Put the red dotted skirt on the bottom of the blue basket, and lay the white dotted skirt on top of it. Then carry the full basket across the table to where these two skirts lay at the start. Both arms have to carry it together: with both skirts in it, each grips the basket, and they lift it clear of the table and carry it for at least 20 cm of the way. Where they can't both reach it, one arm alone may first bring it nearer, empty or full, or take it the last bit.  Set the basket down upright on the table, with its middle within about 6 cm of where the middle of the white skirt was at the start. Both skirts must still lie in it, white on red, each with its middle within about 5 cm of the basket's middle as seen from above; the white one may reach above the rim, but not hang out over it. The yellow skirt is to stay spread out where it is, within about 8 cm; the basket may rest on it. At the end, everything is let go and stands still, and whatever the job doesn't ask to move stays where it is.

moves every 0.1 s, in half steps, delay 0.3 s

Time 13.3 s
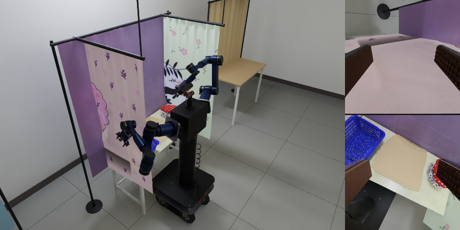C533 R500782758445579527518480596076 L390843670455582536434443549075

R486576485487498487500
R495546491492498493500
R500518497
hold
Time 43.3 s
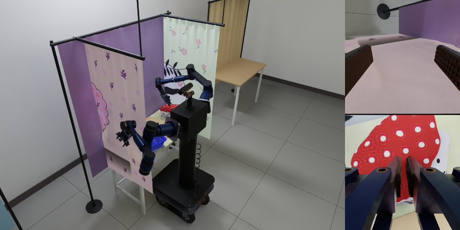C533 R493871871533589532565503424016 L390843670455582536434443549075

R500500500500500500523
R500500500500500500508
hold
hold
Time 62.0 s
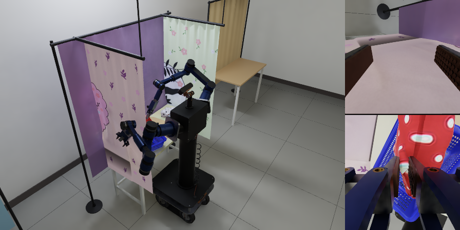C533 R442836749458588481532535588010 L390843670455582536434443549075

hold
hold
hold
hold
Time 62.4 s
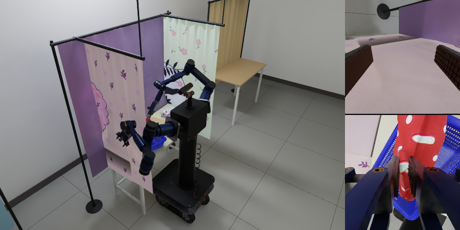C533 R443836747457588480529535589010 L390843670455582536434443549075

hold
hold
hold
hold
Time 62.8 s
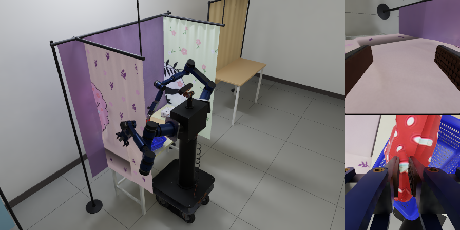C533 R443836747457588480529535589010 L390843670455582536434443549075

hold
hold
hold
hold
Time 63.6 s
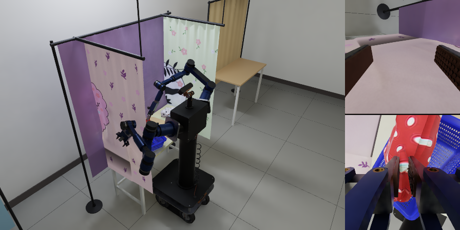C533 R443836747457588480529535589010 L390843670455582536434443549075

hold
hold
hold
hold
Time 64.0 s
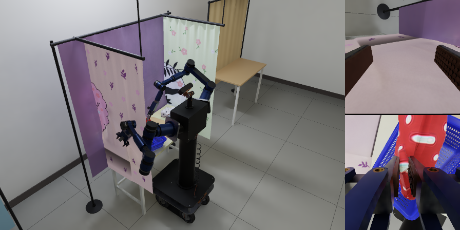C533 R443836747457588480529535589010 L390843670455582536434443549075

hold
hold
hold
hold
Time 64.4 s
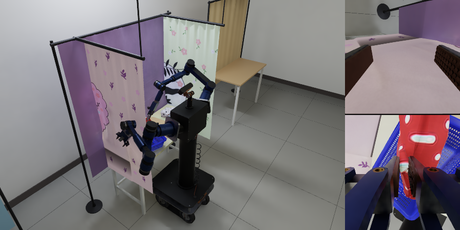C533 R443836747457588480529535589010 L390843670455582536434443549075

hold
hold
hold
hold
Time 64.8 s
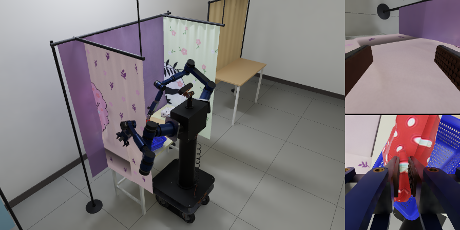C533 R443836747457588480529535589010 L390843670455582536434443549075

hold
hold
hold
hold
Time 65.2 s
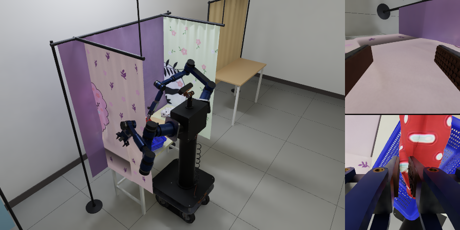C533 R443836747457588480529535589010 L390843670455582536434443549075

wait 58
R490518497499502498491
R465568491494508499491
R447626478490516500491
R451666460488518497491
R469676443485516497491
R488652439486512498491
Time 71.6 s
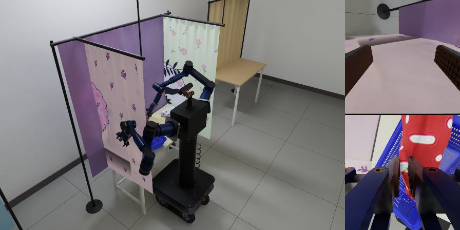C533 R437845746455587479533537587009 L390843670455582536434443549075

R501598456490506497491
R504540479
R502510496
hold
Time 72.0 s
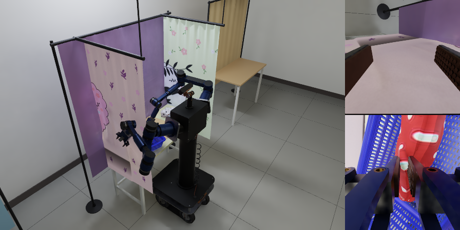C533 R431877736454585476543545578009 L390843670455582536434443549075

hold
hold
hold
hold
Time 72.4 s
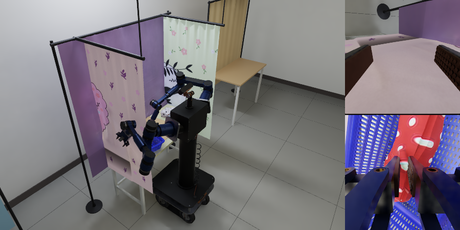C533 R431880734454585475543546578009 L390843670455582536434443549075

R506506505
R513514513
R516518518
R518518517
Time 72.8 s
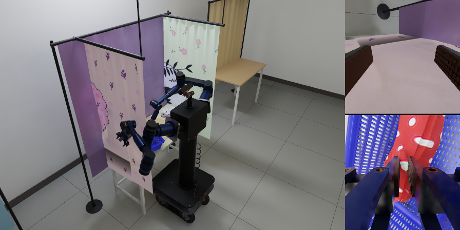C533 R431880735454585475543546578009 L390843670455582536434443549075

R517518515
R515518516
R510512513
R511510511
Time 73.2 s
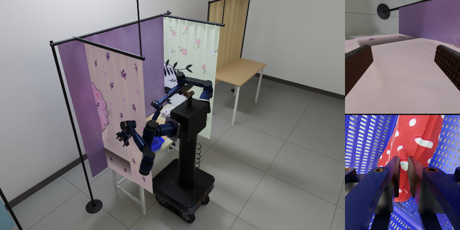C533 R434883738454585476543546578009 L390843670455582536434443549075

R514512512
R513512513
R513510513
R511510511
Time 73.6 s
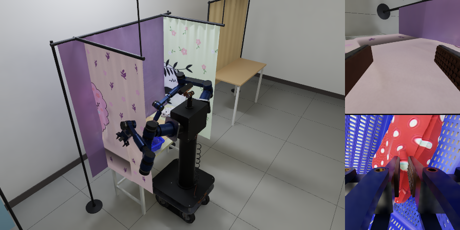C533 R436886740454585476543546578009 L390843670455582536434443549075

R509510511
R509508511
R509506508
R508508507
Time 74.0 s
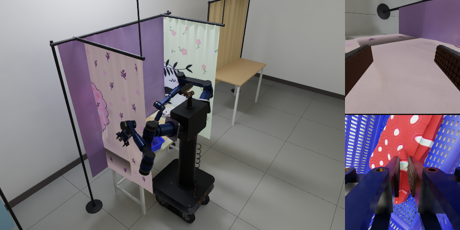C533 R439888743454585476543546578009 L390843670455582536434443549075

R505506506
R501506502
R498506497
R498506497
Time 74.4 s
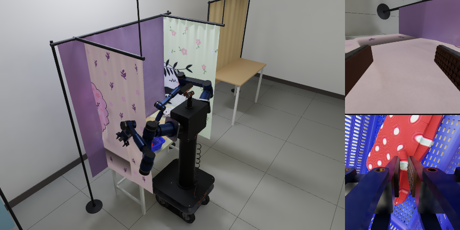C533 R440890744453585475543546578009 L390843670455582536434443549075

R498506497
R498506497
R498506497
R499506498
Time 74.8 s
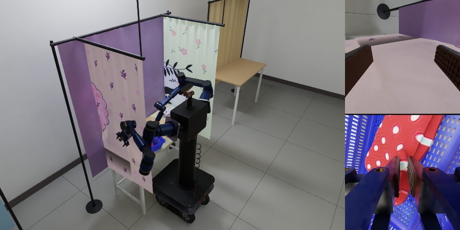C533 R440890744453585475543546578009 L390843670455582536434443549075

R499504498
R499504498
R499506496
R498506497
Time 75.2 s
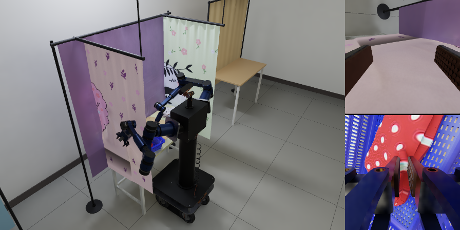C533 R439891743453585475543546577009 L390843670455582536434443549075

R499504498
R499504498
R499504498
R500506497
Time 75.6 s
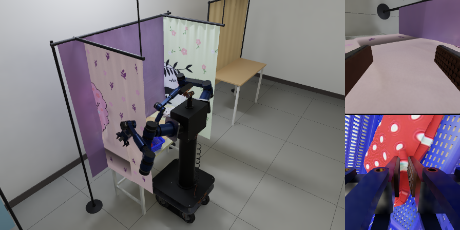C533 R439892743453585475543546578009 L390843670455582536434443549075

R500506497
R500504497
hold
hold
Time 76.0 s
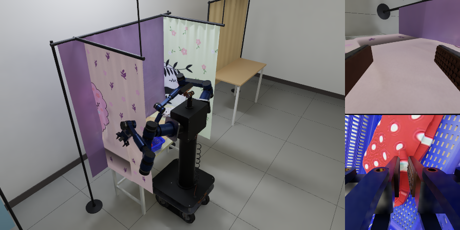C533 R438893743453585475543546578009 L390843670455582536434443549075

hold
hold
R500502500500500500540
R500502500500500500540
R503502500500500500540
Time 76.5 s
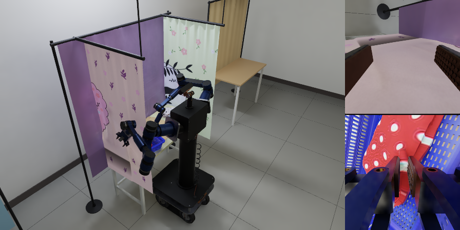C533 R438893742453585475543546578009 L390843670455582536434443549075

R501500502500500500540
R500500500500500500527
R500500500500500500516
hold
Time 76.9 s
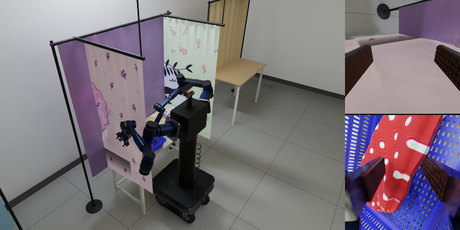C533 R438894742453585475543546578053 L390843670455582536434443549075

hold
hold
hold
hold
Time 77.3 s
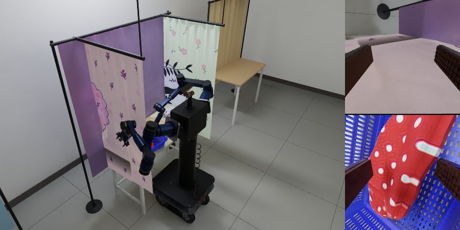C533 R438894742453585475543546578074 L390843670455582536434443549075

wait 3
R497488515503504500500
R489452557507514499500
R482404605512526499500
R483362637516536501500
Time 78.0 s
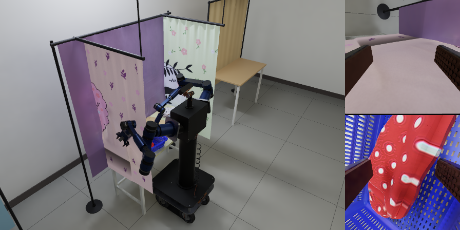C533 R439894743453585476544546577074 L390843670455582536434443549075

R496334648518540504500
R514322639516542505500
R528332618513540507500
R533366588509532508500
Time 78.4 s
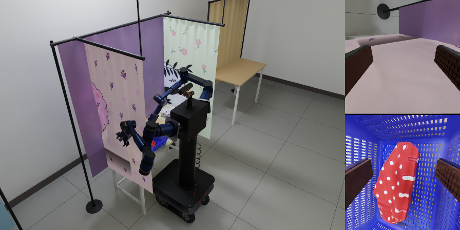C533 R437872766452587494560538570074 L390843670455582536434443549075

R525416552505518506500
R508466519502506503500
R501492504
hold
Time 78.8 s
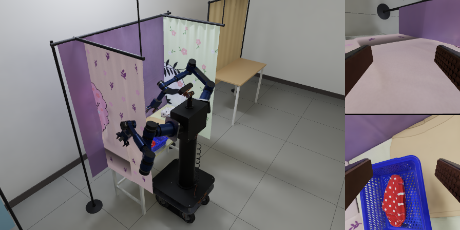C533 R443842788449585515575536555074 L390843670455582536434443549075

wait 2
R503510523500508497500
R515536585500532490500
R543570657500558480500
R582592710504578472500
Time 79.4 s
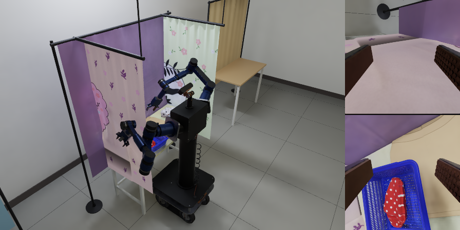C533 R444840790449584516577536554074 L390843670455582536434443549075

R625604730510590467500
R658600720513592465500
R671582684514584466500
R653556635516566472500
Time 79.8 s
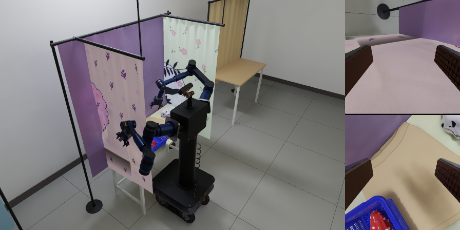C533 R458855825476590537597521512074 L390843670455582536434443549075

R600532577511538481500
R539514528502514493500
R506502505
hold
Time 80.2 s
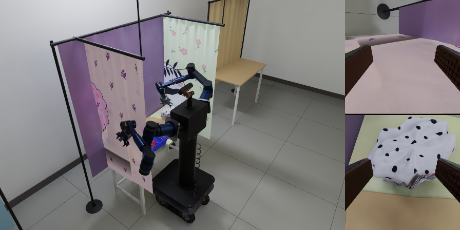C533 R489869859520586548592501460074 L390843670455582536434443549075

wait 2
R509534515497510502500
R527594545488530507500
R537606555486534508500
R526554533492518503500
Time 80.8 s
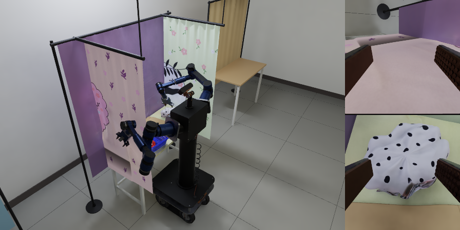C533 R492872862523585547590500456074 L390843670455582536434443549075

R509512508
hold
hold
hold
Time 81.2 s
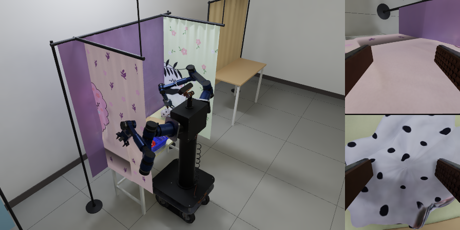C533 R498886870527589537581500441074 L390843670455582536434443549075

R500502500
R500506500
R501506502
R501506502
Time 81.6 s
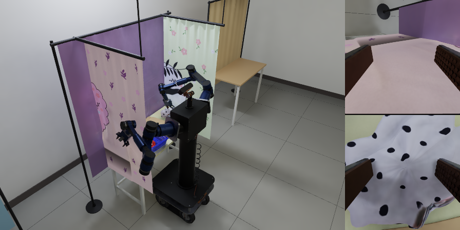C533 R498886870527589537581500441074 L390843670455582536434443549075

R500506500
R500506500
R501506502
R501506502
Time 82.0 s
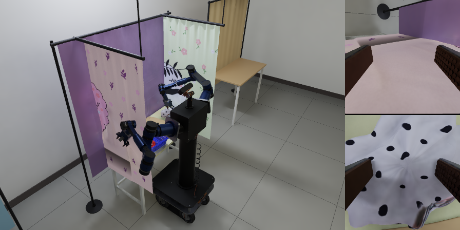C533 R498887870526589537581500441074 L390843670455582536434443549075

R500504500
R500504500
R501506502
R501506502
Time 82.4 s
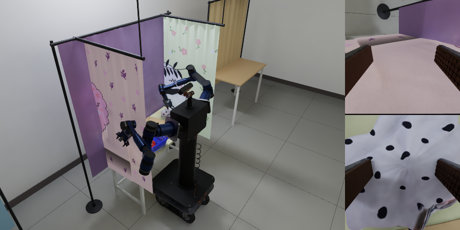C533 R498888870526589537581500441074 L390843670455582536434443549075

R500506500
R500504500
R500504500
hold
